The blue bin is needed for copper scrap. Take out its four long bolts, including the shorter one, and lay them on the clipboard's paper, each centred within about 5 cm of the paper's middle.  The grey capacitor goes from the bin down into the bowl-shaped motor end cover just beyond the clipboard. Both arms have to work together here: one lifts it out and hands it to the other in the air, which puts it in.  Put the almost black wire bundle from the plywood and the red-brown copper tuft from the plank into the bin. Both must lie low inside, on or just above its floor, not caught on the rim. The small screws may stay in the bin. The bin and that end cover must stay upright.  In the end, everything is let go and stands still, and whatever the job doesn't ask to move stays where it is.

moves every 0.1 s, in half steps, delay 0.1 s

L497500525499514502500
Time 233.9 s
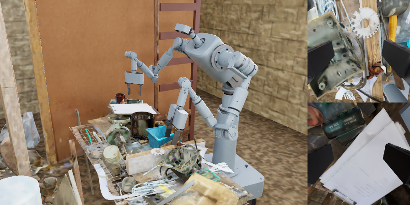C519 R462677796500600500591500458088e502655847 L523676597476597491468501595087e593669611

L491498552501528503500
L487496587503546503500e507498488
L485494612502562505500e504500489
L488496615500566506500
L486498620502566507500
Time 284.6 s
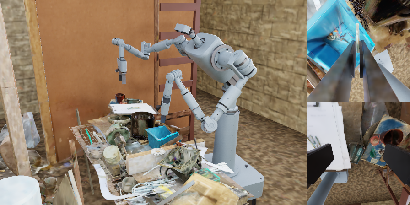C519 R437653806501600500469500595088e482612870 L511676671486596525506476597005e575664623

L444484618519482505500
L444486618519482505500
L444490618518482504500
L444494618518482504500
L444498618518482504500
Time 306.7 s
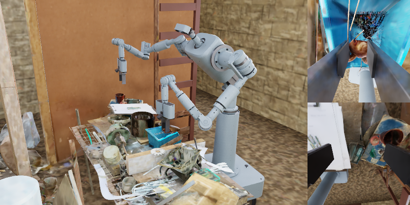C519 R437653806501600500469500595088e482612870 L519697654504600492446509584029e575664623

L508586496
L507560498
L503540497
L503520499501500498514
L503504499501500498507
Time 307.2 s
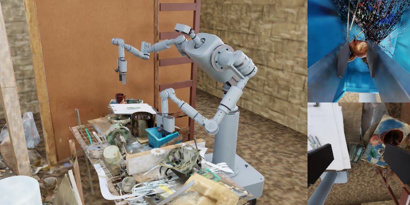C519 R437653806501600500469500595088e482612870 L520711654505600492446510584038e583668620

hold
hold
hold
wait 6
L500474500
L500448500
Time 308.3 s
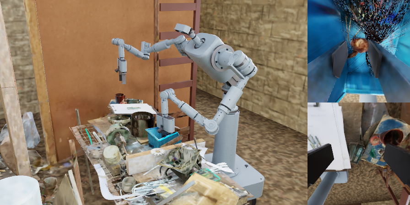C519 R437653806501600500469500595088e482612870 L520711654506599492446510584037e582668620

L497412501
L497382501
L493376502499500502528
L492376504499500502528
L494406504501500503536
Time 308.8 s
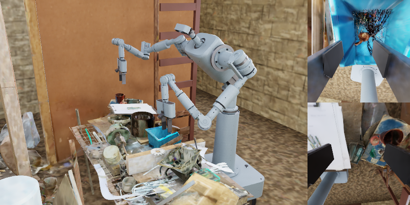C519 R437653806501600500469500595088e482612870 L521681653507599491446512583065e571662624

L495434502501500503523
L497468503501500503508
L497492503
hold
hold
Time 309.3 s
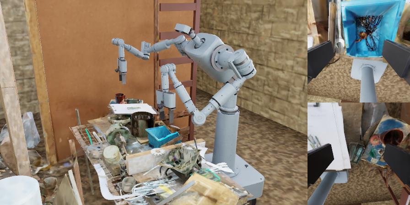C519 R437653806501600500469500595088e482612870 L520672654505599491446510584088e564657628

hold
hold
hold
hold
hold
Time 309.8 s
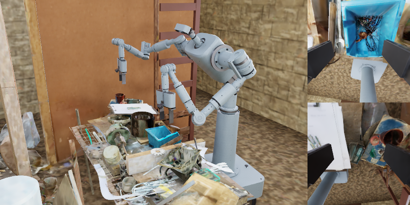C519 R437653806501600500469500595088e482612870 L520672654505599491446510584088e564657628

hold
hold
hold
hold
hold
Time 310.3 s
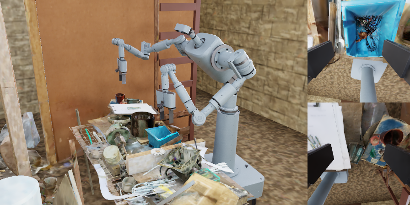C519 R437653806501600500469500595088e482612870 L520672654505599491446510584088e564657628

done
